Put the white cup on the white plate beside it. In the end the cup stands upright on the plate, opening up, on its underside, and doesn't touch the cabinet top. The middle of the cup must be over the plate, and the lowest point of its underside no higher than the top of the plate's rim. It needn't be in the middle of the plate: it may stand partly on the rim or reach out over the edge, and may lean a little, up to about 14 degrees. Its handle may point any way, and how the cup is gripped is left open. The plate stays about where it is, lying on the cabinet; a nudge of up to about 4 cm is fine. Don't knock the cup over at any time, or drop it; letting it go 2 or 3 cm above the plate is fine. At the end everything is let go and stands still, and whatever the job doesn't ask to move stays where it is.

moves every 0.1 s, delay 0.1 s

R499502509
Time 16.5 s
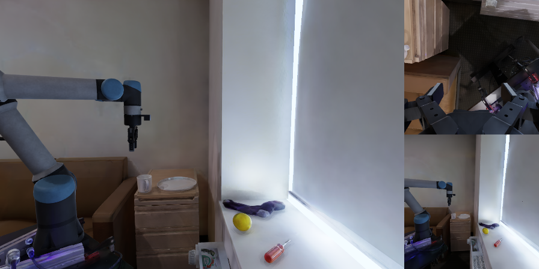C507 R421545493497600499519500402085

R497503518
R494508539
R492511552
R490516567500500500491
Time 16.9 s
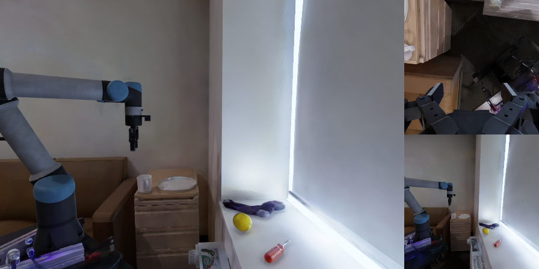C507 R420547502497600499519500402085

R489518572500500499491
R488521575500500499484
R488523574500500499492
R488526573500500500485
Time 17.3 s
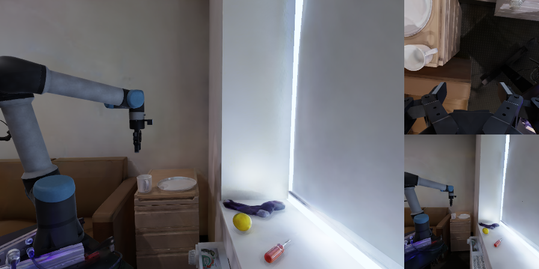C507 R416553528498600499519500402072

R488528573500500500492
R489531571500500499485
R489534570500500499492
R489539567500500499485
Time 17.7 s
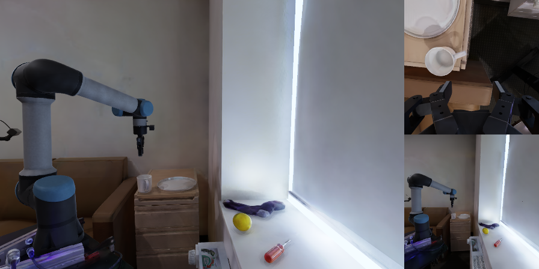C507 R412563554499600500519500402057

R489542565500500500492
R491544557500500500491
R492545551
R494536535
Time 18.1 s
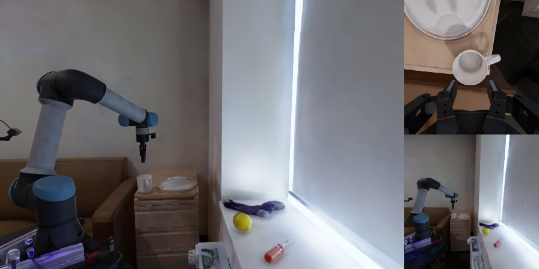C507 R409578577500600500519500402045

R495527524
R497513510
R498507505
R498502500
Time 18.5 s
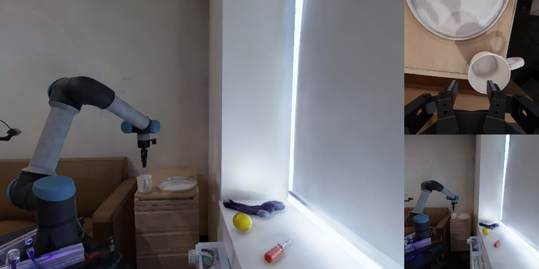C507 R408586585500600500519500402044

R499502500
R498502499
R499502499
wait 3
R499507501
R499514503
R498526503
R499534502
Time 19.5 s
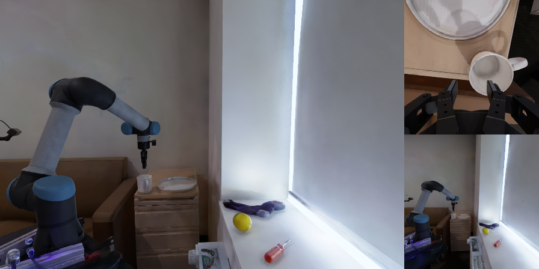C507 R407590586499600500519500402044

R499538501500500499500
R499536501
R499530500
R499525499
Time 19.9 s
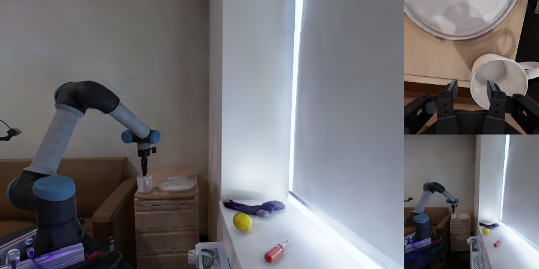C507 R407602587500600500519500402044

R500519499
R500516499
R500509499500500500460
R500505499500500500460
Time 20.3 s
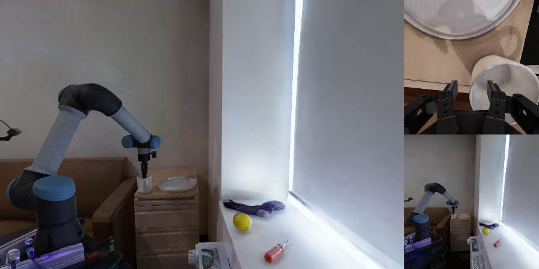C507 R407608587500600500519500402044

R500501499500500500460
R500501499500500500471
R500500499500500500486
R500501499499500500493
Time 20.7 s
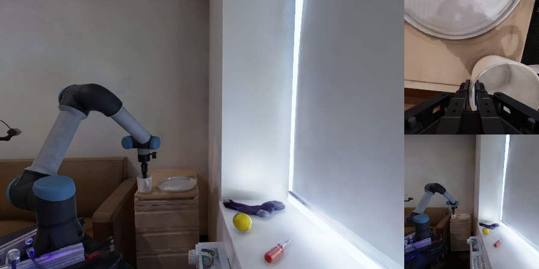C507 R407609587500600500519500402007

R500501499499500500493
R500501499500500500493
hold
hold
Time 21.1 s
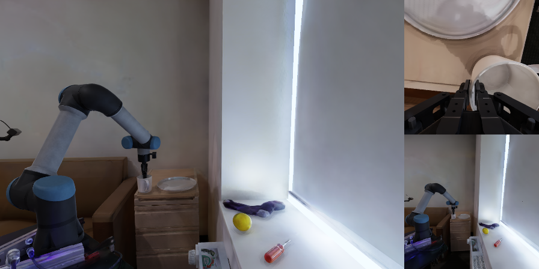C507 R407609587500600500519500402007

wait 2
R500495499
R500490499
R500480499
R501473500
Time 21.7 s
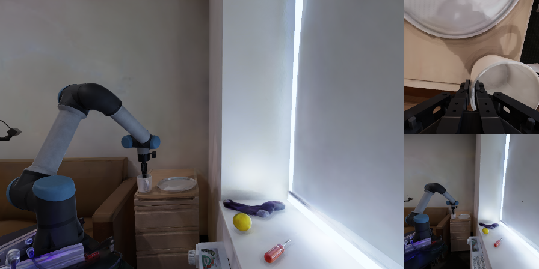C507 R407607586500600500519500402006

R501473501
R501478501
R501487501
R501491501
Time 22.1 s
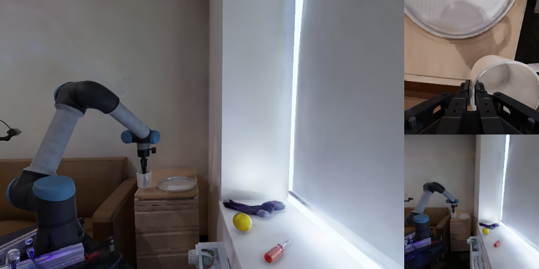C507 R407600586500600500519500402006

R501495501
R501495501
R501496501
R501498501
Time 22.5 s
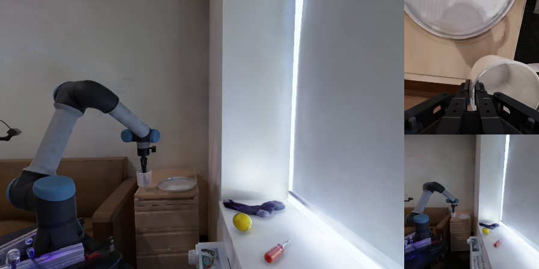C507 R407599586500600500519500402006

hold
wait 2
R508498504
R514497508
R530496518
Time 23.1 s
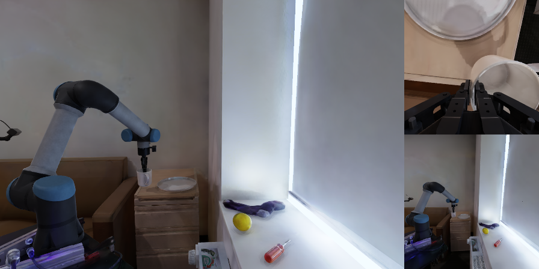C507 R408598587500600500519500402006

R541497524
R554497531
R558499533
R561502535
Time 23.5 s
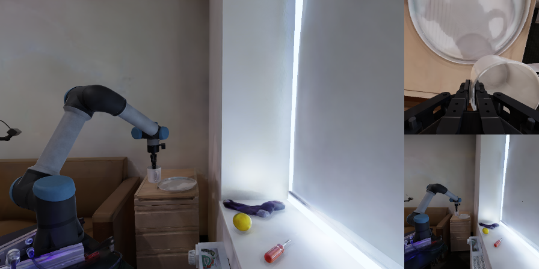C507 R423595596501600501519501402006

R561504535
R557508532
R553511530
R539518522499500501494
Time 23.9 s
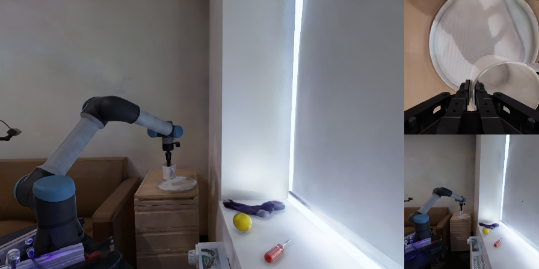C507 R445596609501600501519501402006

R528523516
R512525506
R506524503
R501520499
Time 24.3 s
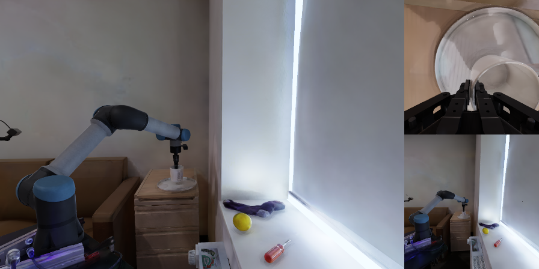C507 R454602615500600500519500402006

R500518500
R500512499
R499508499
R499506499
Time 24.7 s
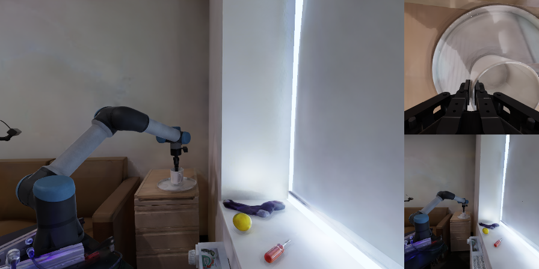C507 R455605615500600500519500402006

R499506499
R499505499
R499505499
R499504499
R500503500
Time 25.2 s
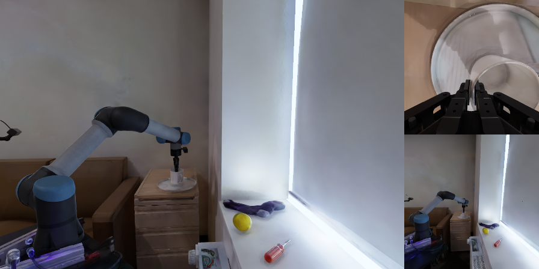C507 R454606615500600500519500402006

hold
hold
hold
hold
R500500500499500500526
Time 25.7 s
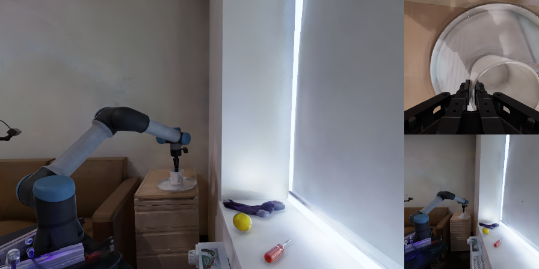C507 R454607615500600500519500402006

R500500500499500500526
R500500500500500500526
R499500500500499500515
hold
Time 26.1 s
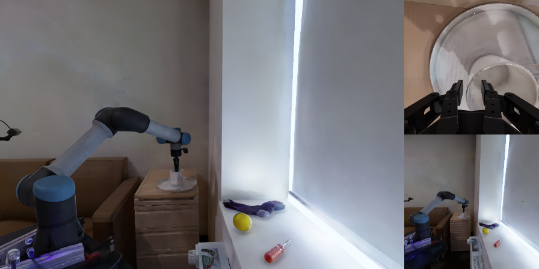C507 R454607614500600500519500402030

R500498500
hold
hold
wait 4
R500493500500500500517
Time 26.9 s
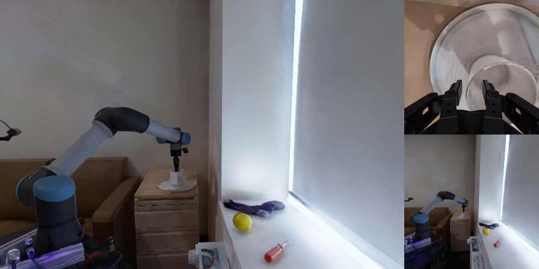C507 R454607614500600499519499402031

R500487500500500500517
R500472500500500500533
R500461501501500500522
R501452501501500500533
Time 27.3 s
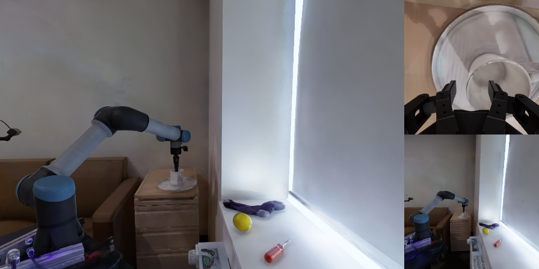C507 R454602614500600499519499402054

R501452501501500500522
R501462500500500500520
R501472500500501500510
R501485500
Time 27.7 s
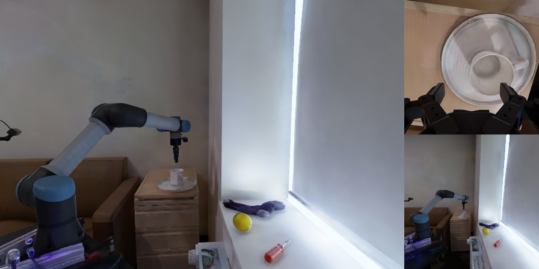C507 R454587615499600499519499402083

R501491500
R501496500
R501496500
R501497500
R501497500
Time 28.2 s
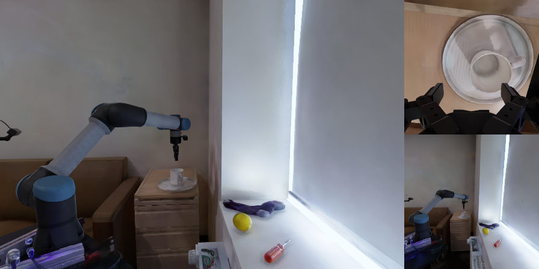C507 R454585615499600499519499402085

R501498500
hold
hold
hold
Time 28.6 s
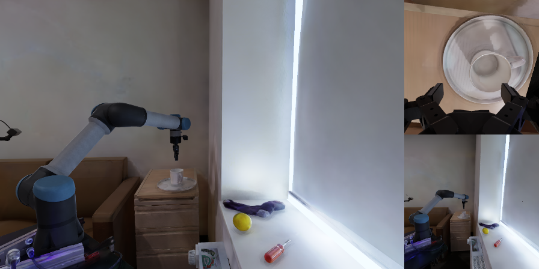C507 R454584615499600499519499402085

hold
hold
hold
hold
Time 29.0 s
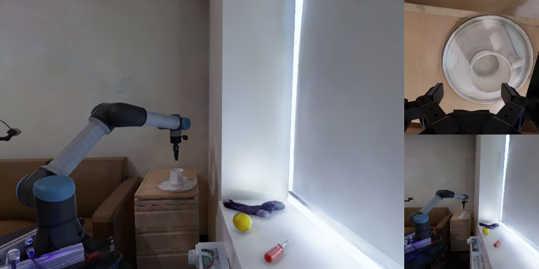C507 R454584615499600499519499402085

hold
hold
hold
hold
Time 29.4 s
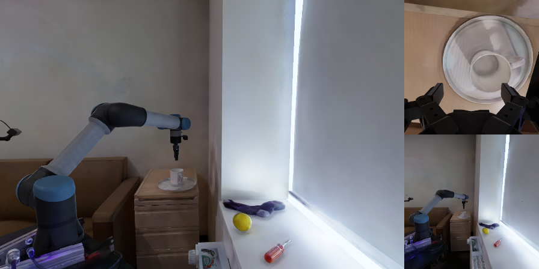C507 R454584615499600499519499402085

hold
hold
hold
hold
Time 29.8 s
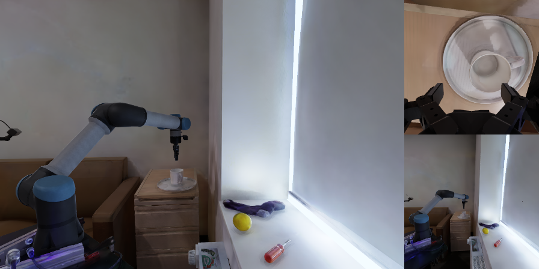C507 R454584615499600499519499402085

done
